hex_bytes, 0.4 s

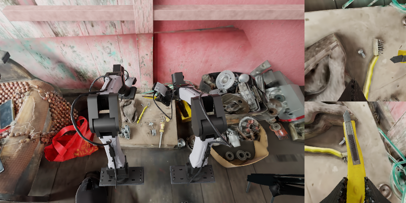R 38 774 508, -62 73 28, 34 -7 94, 20. L -103 768 510, 34 92 21, 93 -29 -23, 0. Camera 872, 1 85 53, 100 -1 0

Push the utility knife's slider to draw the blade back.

85384B82280E7DF86BFFF83E8148B87A67E27F9FFF
